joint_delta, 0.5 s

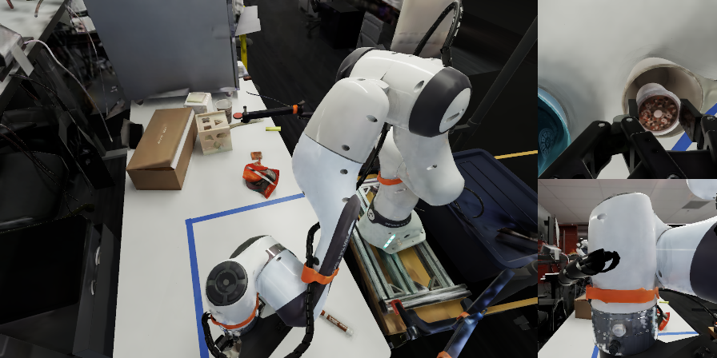R joints 11 21 16 -123 -11 143 88, 501 255 125, -2 -1 -100, 81 59 -2, 39. Camera 469 434 899, -11 -66 -74, -99 17 0

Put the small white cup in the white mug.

R507527490497487543510461
